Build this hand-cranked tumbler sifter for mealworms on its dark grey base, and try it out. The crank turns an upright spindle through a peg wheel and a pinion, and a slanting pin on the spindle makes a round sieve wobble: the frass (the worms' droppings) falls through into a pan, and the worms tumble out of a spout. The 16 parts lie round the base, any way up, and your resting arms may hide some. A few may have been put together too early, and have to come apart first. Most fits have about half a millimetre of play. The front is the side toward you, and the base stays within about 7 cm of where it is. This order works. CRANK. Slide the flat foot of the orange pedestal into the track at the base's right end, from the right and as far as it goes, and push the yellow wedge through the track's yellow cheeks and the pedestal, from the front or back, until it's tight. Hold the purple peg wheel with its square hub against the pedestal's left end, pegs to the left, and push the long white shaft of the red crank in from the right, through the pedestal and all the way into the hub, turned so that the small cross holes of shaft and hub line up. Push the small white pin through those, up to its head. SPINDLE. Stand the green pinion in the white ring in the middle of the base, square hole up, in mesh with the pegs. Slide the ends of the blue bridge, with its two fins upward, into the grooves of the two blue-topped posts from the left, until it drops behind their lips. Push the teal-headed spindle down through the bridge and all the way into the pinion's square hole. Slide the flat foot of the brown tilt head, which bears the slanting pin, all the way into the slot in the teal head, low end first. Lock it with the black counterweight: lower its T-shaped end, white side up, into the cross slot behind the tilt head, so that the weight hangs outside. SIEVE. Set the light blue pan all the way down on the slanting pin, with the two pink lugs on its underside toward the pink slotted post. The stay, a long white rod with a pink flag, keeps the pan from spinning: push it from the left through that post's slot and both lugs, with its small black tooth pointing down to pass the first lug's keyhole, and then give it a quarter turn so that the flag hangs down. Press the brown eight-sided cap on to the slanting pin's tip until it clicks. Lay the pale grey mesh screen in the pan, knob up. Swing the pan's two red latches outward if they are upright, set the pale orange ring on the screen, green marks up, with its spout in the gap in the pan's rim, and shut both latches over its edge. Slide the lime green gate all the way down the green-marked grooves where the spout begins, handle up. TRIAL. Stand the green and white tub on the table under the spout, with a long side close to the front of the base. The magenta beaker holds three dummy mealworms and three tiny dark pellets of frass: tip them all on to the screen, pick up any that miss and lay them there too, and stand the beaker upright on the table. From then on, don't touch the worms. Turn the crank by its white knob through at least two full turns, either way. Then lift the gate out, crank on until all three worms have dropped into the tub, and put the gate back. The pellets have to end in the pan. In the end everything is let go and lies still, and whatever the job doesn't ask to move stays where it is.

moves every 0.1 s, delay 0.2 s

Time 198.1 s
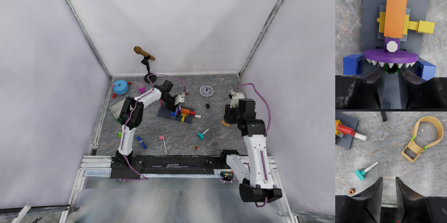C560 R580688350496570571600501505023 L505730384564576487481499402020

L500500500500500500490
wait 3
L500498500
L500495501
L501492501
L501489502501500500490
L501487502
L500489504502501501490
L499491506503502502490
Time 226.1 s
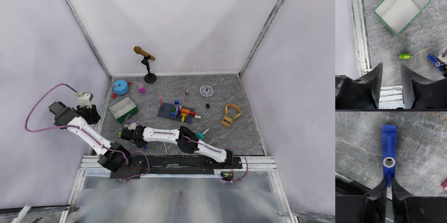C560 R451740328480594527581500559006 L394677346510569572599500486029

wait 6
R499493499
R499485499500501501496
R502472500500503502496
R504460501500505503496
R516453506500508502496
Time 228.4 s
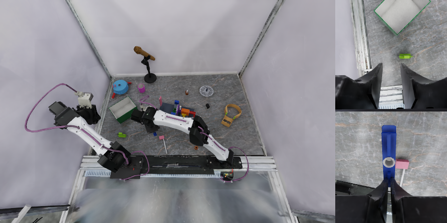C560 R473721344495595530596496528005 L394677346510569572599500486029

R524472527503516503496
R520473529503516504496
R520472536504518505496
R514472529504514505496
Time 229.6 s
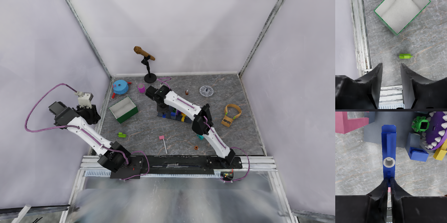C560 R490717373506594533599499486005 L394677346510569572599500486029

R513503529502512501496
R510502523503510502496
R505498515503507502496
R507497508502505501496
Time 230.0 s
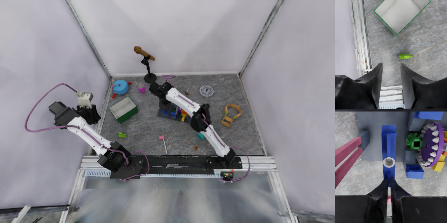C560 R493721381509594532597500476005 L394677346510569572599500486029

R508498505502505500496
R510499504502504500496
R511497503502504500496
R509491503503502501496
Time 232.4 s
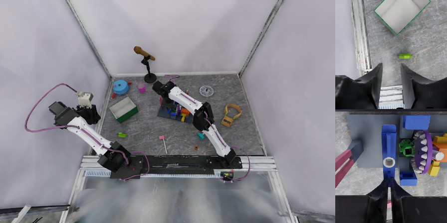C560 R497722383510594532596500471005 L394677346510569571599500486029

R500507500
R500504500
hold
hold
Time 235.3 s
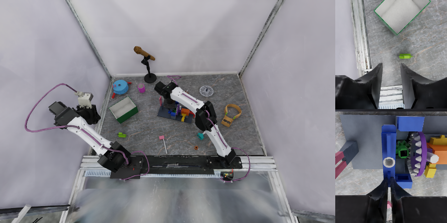C560 R500723383509595531596500471005 L394677346510569571599500486029

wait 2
R501501500
R502502499
R502502499
R502501499
R501497500
R501497500
R501496500
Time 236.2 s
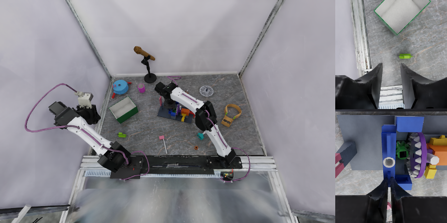C560 R500725383510595531596499471005 L394677346510569571599500486029

R501497500
R502497499
R504497499
R506497499
R507496499
R507497499
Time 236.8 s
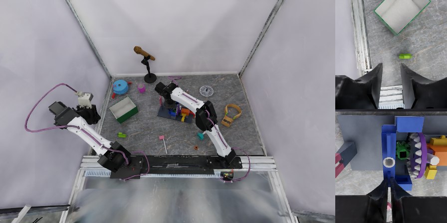C560 R500725383509595531596500471005 L394677346510569571599500486029

R507498499
R507499499500499497496
R506500499500499497496
R505500498500499497496
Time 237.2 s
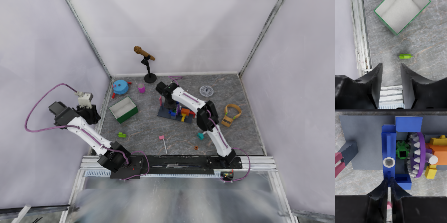C560 R500724383508595531596502471005 L394677346510569571599500486029

R505501498499499497496
R505501498500499497496
R504501499500499497496
R503501500
R503501500
R502501500
R502501500
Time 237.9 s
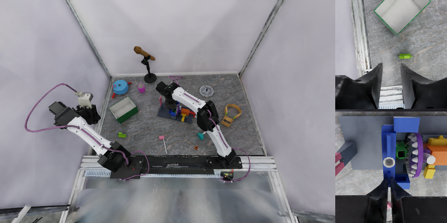C560 R501724383508595532596502471005 L394677346510569572599500486029

R502501500
R502501500
R502501500
R502501500
R502501500
R502501500
R502501500
R502501500
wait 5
R504501499
R507501498
R508501498
R510501497
R513501496
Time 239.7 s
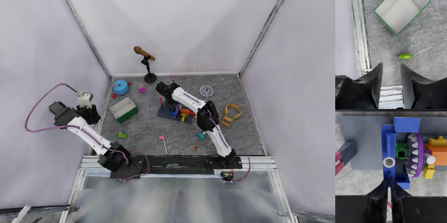C560 R501724383508594532596501472005 L394677346510569572599500486029

R515501496
R517501495
R520502494498501497496
R521502494497501497496
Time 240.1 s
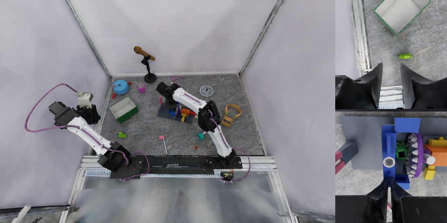C560 R501724383507594534596503472005 L394677346510569572599500486029

R521502494497501496496
R520502495496502496496
R509501497498502500496
R501501500499502503496
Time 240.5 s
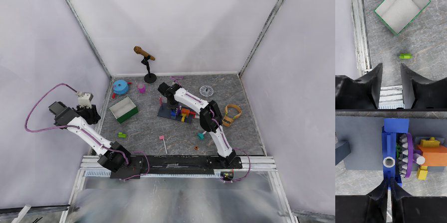C560 R506724382510594533596499473005 L394677346510569572599500486029

R501501499499502503496
R501501500499502503496
R499502499499502503496
R497504498498503503496
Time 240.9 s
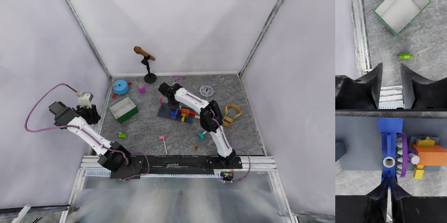C560 R507724381511594533596498473005 L394677346510569572599500486029

R497505498498503503496
R497506498498504504496
R498506499498503503496
R500506500498502502496
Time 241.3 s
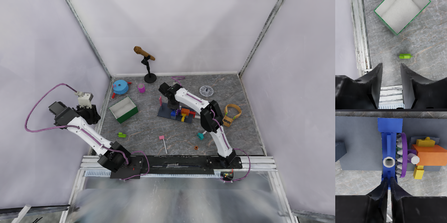C560 R507724381510594533596499473005 L394677346510569572599500486029

R499505500
R499505500
R499505500
R499505500
R499505500
R499505500
R499505500
R499505500
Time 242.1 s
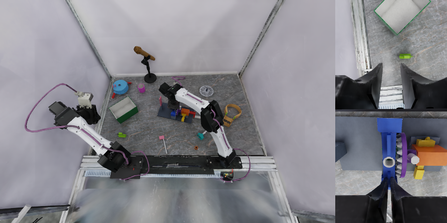C560 R507724381510594533596500472005 L394677346510569572599500486029

R499505500
R496500499500500502496
R493495498501499502496
R493495497
R493495498
R496497498
R498499499500500501496
R500501499499500500496
R500501499499500500514
R500501499499500500509
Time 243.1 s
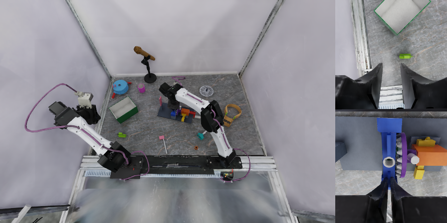C560 R507724381510594533596500472005 L394677346510569572599500486029

R500501499499500500508
R494500500
R494500500
R494500500
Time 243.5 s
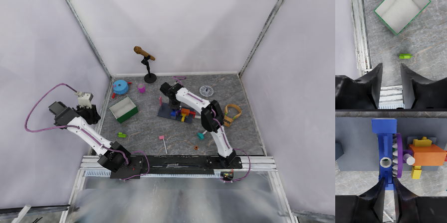C560 R508724381511594532596499471015 L394677346510569572599500486029

R494500500
R494500500
R494500500
R495500500
R495500501
R496500501
R497500502
R497500502
R497500501
R498500501
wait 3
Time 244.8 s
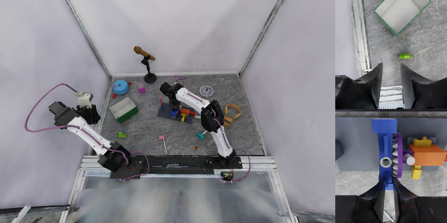C560 R508724381511594532596499471014 L394677346510569572599500486029

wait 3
R496490499502500502500 L505505502498502500514
R493479498503499503500 L510509503497504501514
R497473496502498504500 L521518507495507500511
R501468493500497504500 L530527510494510498500
R504474492499497503500 L525524507495507498500
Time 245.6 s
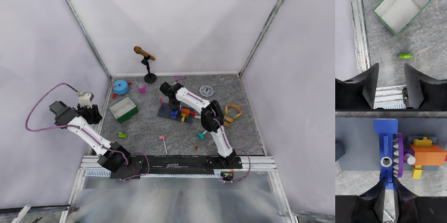C560 R507722381510594533596499472014 L395677347511570571599500484043

R513472490498496503500 L524523507495507498500
R519470488498495504500 L525523509495507499500
R525468486497495504500 L532528510494509499500
R534468487497494505500 L537530510493510498500
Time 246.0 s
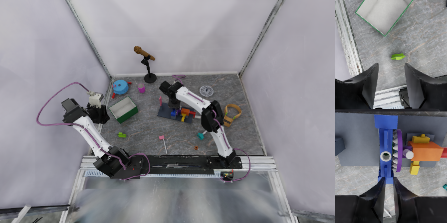C560 R508720380510595531597498475014 L404684349520573565596497474043

R538471489497494505500 L535530509492509499500
R539475489497492505500 L534529509492508499500
R529480491498493505500 L524523507494505500500
R530481489498492506500 L525523506493505500500
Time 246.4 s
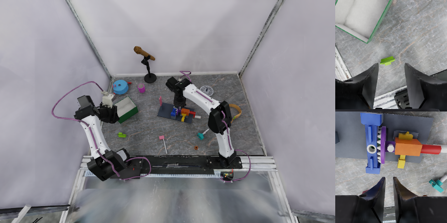C560 R517712379506595529598500479014 L416692352531577556591493460043

R533482488498492506500 L528523506493506501500
R540482486498491507500 L537527507491509501500
R531483491499493507500 L530523504492506501500
R530483490501492508500 L528521504493504502500
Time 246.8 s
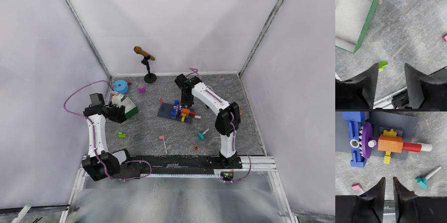C560 R528708377502596526599502484014 L426697354536580548587490451043

R530485488501491508500 L529519504494504503500
R537488484500490508500 L537521504493507504500
R529487488501492507500 L530519502494505503500
R529486489503492507500 L529515505495503503500
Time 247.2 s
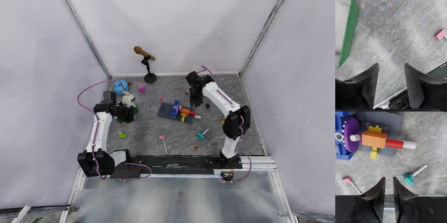C560 R539704375497597525599506489014 L436701355540583540581488443043

R528488487504491507500 L531510507497502504500
R534491483503490508500 L539507509497505504500
R529490487504492507500 L534503509499504504500
R529488488506492508500 L533499512501502503500
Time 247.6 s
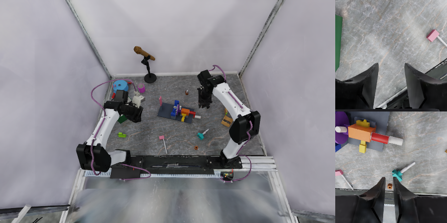C560 R550701372492597525599510493014 L447705355541586531576487436043

R527490486507491508500 L534498512502501504500
R532492483506490508500 L542500510500503504500
R526492487506492507500 L536501508500502503500
R525491486508492507500 L535501508501501503500
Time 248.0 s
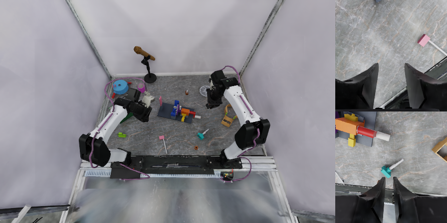C560 R561698369488595528599514497014 L459707356540588525571487431043

R524494481507491506500 L536500508502500503500
R529495476508491507500 L544499508502502504500
R524493481508493506500 L538499507502501503500
R522492481509492505500 L536500507502500503500
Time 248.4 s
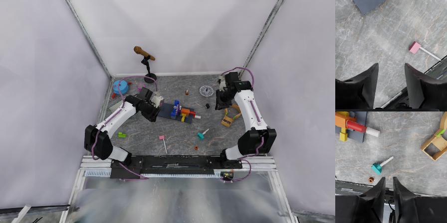C560 R572696366484593532599517501014 L470708357538590521568488428043

R521492482510492504500 L536500506502499503500
R526493480511492505500 L544500505502500503500
R521495482510494504500 L538501503502500502500
R519492482512493503500 L536503500502499503500
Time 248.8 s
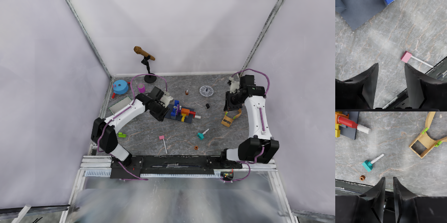C560 R583693361482590540598518505014 L482709358537591519565490425043

R519491482513493501500 L536504499502498504500
R524489481515493501500 L543504498502499504500
R517492485512495501500 L533503496501500503500
R513489487513494499500 L530505495501499504500
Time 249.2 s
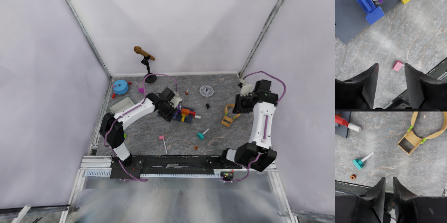C560 R594689356483586549599516506014 L494710357535592519564491423043

R513486488514494498500 L530505496502498504500
R519481486516495496500 L540506496503498504500
R515483489514496496500 L534507494502499503500
R509483492514495496500 L532509491501499503500
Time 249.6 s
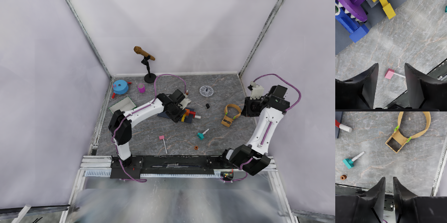C560 R603685352488581557599511506014 L506712356534592519562493422043

R508481494514495495500 L531509492502498503500
R511479493515496494500 L539508493503498503500
R508481495513497495500 L532508492503498503500
R502482499512496495500 L531511489502499503500
